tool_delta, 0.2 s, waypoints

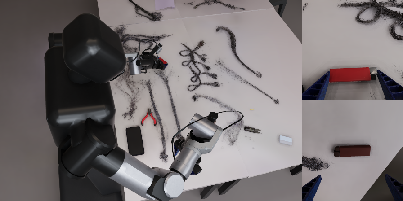R 145 1088 361, -17 98 -12, 52 -1 -85, 103. L 74 1151 1057, 62 52 59, 69 0 -72, 77. Camera 1165, 0 84 55, 100 0 0

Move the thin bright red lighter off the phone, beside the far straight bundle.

R507502506500493499500 L500501502500500499488
